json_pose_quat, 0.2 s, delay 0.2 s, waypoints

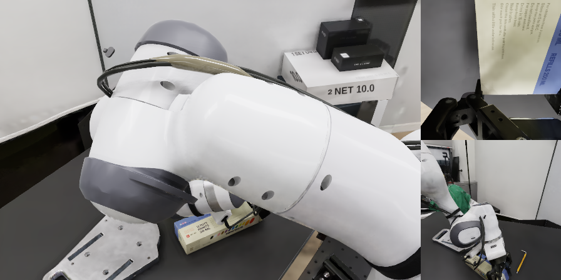R 360 -259 25, -18 -37 -91, 90 -43 -1, 72. Camera 58 344 851, 45 -59 -67, -80 -60 0
{"arm": {"position": [0.360, -0.259, 0.025], "rotation": [0.110, 0.826, 0.523, -0.180], "gripper": 0.072}}

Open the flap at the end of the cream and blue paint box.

{"arm": {"position": [0.351, -0.274, 0.033], "rotation": [0.200, 0.781, 0.501, -0.315], "gripper": 0.053}}
